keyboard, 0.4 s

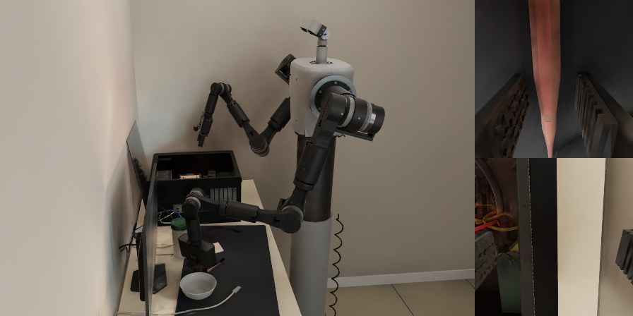R -188 711 2193, -29 95 -4, -12 1 99, 80. L -134 969 1424, 10 99 11, -79 1 61, 30. Camera 982, 0 34 94, 100 0 0

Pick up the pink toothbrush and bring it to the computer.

L> d1 r2 x30
